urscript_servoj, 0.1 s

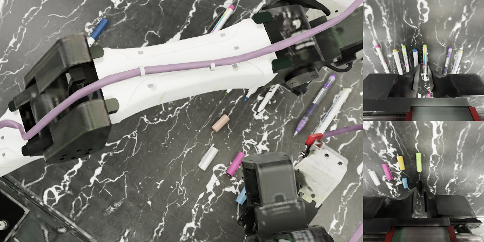R joints 44 98 56 -34 15 41, 246 -105 26, 37 -2 -93, 1 -100 2, 21. L joints -37 145 130 -55 -17 -34, 453 0 37, 44 3 -90, 2 -100 -3, 22. Camera 178 -4 760, 15 12 -98, 58 -82 -2
servoj([0.7704, 1.7110, 0.9831, -0.5942, 0.2695, 0.7101]) # right
rq_move(194) # right
servoj([-0.6418, 2.5344, 2.2753, -0.9541, -0.2956, -0.5910]) # left
rq_move(194) # left

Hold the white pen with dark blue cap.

servoj([0.7495, 1.6461, 1.0870, -0.7247, 0.2335, 0.7011]) # right
rq_move(196) # right
servoj([-0.6416, 2.3536, 2.1880, -1.0345, -0.2852, -0.5954]) # left
rq_move(164) # left
